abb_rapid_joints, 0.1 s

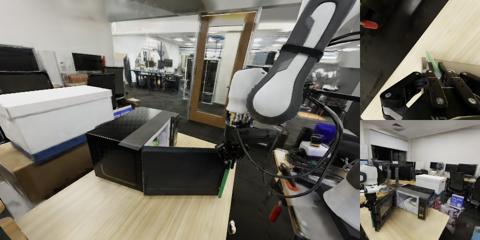R joints -15 9 11 -162 12 167 37, 337 -24 219, -7 7 -100, 79 61 -1, 16. Camera 360 421 561, 38 -84 -40, -89 -44 8
MoveAbsJ [-14.8,8.5,10.7,-162.3,11.7,167.0,36.8], vmax, fine, tool0;
g_MoveTo 15.6;

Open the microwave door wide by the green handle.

MoveAbsJ [-11.2,4.8,15.8,-166.9,18.5,169.3,44.2], vmax, fine, tool0;
g_MoveTo 0.4;
